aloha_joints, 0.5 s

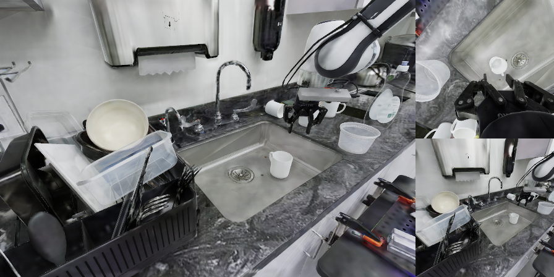R joints -4 -4 9 -147 4 145 42, 448 48 207, 2 3 -100, 66 75 4, 54. Camera 103 664 538, 74 -46 -49, -55 -84 -3
[-0.066, -0.067, 0.164, -2.570, 0.075, 2.525, 0.731, 0.65]

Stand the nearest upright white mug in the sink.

done
